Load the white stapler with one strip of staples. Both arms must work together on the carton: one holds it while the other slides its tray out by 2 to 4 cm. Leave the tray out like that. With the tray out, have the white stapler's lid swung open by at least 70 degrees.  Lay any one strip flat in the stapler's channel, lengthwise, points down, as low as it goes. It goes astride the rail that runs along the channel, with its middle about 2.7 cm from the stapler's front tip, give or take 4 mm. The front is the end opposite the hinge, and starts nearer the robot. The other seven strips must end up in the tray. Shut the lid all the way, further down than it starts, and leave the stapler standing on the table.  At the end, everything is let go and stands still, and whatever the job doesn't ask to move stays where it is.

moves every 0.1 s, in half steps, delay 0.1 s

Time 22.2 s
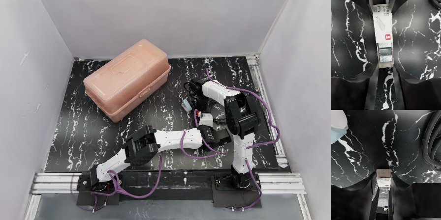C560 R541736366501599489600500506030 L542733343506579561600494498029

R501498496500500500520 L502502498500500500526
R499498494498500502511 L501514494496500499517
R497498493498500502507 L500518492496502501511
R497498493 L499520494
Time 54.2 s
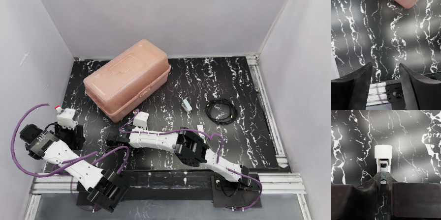C560 R469732348522568570596496473011 L406699332511571569599501483050

R498496502
R498496502
R498496502
R498496502
R498496502
R498496502
R498498502
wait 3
R499498504
R499498506
R499498506
R499498506
R499498506
R499498506
R499498506
R499498506
R497498504
R497500504
R499500504
R499498504
R499500504
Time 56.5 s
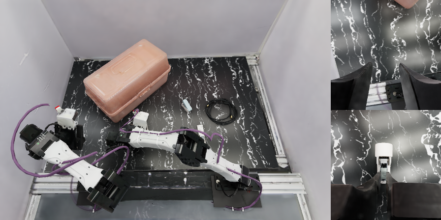C560 R469732348522568570596495474011 L406699332511571569599501483050

hold
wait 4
R500500502502500498514
R500500502502500498508
R498500502502500498507
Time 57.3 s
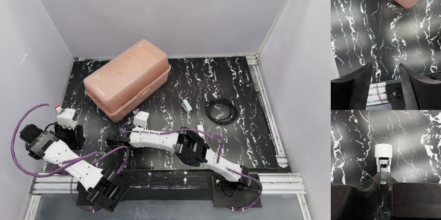C560 R470731348522568570596495474016 L406699332511571569599501483050

hold
R493482503502500502500 L520504502498514508500
R491466502503500505500 L540508504497526516500
R496450501 L556512505493538523500
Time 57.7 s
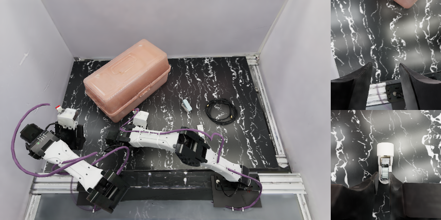C560 R468730348521568570596497474019 L408699332514572569598501479050

R502442500 L558518504492538527500
R513434497 L551522502492536527500
R522430494 L544526503492532527500
R554444495501488494506 L534526505490526527500
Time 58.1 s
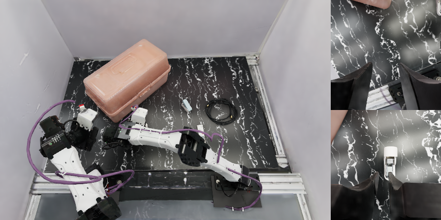C560 R468723349520568571597499474019 L421700332524576561586513450050

R576450499501478496506 L529522508494522527500
R579454502502472500505 L519518508495516524500
R561454512505466513507 L514518509498512522500
R548472516505462515507 L514516513500512522500
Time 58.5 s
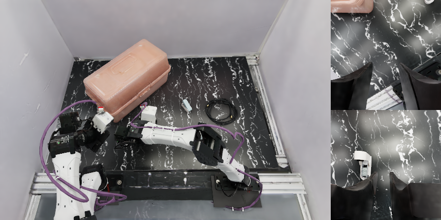C560 R482717347519568571598492482025 L428702332526580554574519436049

R551494512504460509505 L520518514500514520500
R549494512502458509507 L522518515500516520500
R545492511502456511506 L521518517498516522500
R545490509502456511505 L521518519498516522500
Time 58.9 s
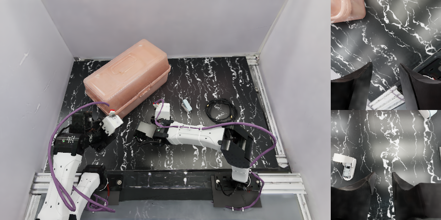C560 R496715349506567574600494497034 L433703332526583548562524425049

R547488510502454511507 L525518519500516522500
R547488510502452511507 L525514519502518521500
R546492505500452508505 L527510520504518519500
R548492506501450506506 L526508522504518519500
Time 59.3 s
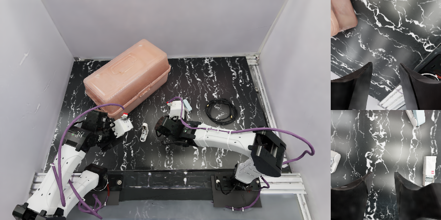C560 R510713350492567573599496514042 L439706332525588540547526415049

R546492503501448506506 L530506522505520517500
R547496501501448506505 L532504523507520518500
R549496500501446506507 L534500525507520516500
R547496499501444506506 L538494526509522514500
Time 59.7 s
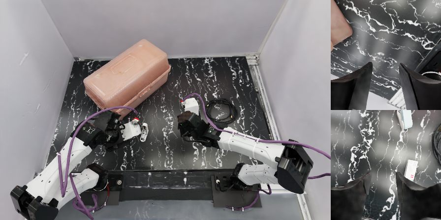C560 R523711352479567571595497530049 L444709332521592533531526408049

R545498499501444504500 L537492528510522512500
R546498497501442504507 L539492528509524514500
R544500495501438504507 L540494526509526514500
R545502491501440504505 L540492526509528514500
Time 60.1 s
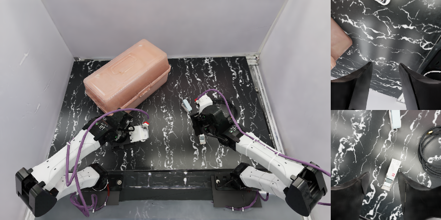C560 R538709354466566567588499547059 L450711332517595526514524404049

R518508483499448504500 L543496529509534516500
R488514477497456504500 L547498532506538520500
R468518477495466503500 L560500545506540520517
R471518482495476503500 L566502554507536518517
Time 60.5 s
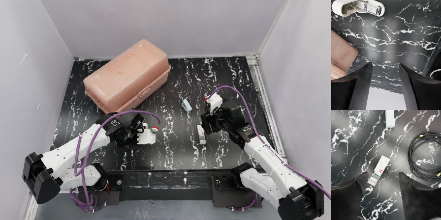C560 R544707354458565563582498557060 L456712334512597522497523403052

R476518487495482503500 L560500555508528512512
R478516489495486503500 L550498555509522508525
R481514492497488504500 L541496551509518504525
R484506497499492504500 L535494548509516504517
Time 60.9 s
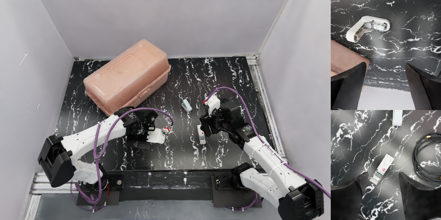C560 R542710352453567557577500563060 L465714340508598518481520404090

R489498502 L530496543507514504500
R493492507 L525494540507512504500
R496492507 L519494535508510502500
R499496506 L518494532508508502500
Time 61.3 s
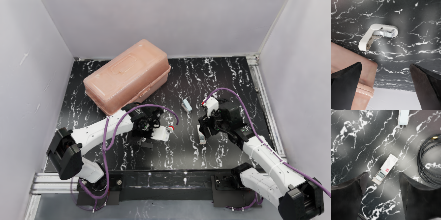C560 R541710352451566556576501565060 L469715344507598518476519405090

R501498504 L514494529508508502500
L516494532508506502500
L514494529508506502500
L511494527508504502500
